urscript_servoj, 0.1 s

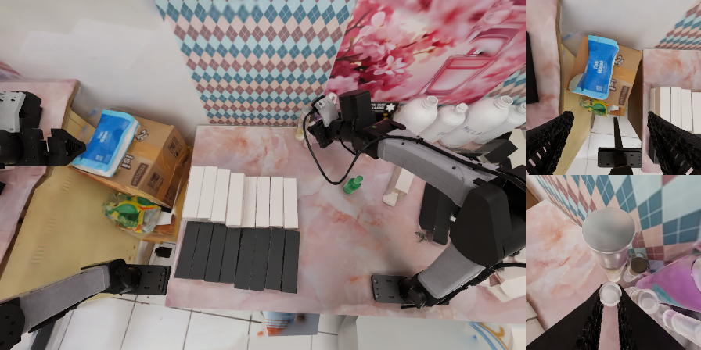R joints 26 114 82 -14 -12 -10, 465 -137 107, 52 48 -71, 66 -75 -3, 17. L joints 13 76 99 -84 6 10, 274 445 314, 49 0 -87, 1 -100 0, 94. Camera 67 -3 705, 36 3 -93, 3 -100 -2
servoj([0.4504, 1.9949, 1.4307, -0.2389, -0.2177, -0.1797]) # right
rq_move(208) # right
servoj([0.2188, 1.3310, 1.7345, -1.4665, 0.1084, 0.1737]) # left
rq_move(0) # left

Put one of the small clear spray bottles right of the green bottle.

servoj([0.4496, 1.9525, 1.4759, -0.2603, -0.2161, -0.1821]) # right
rq_move(249) # right
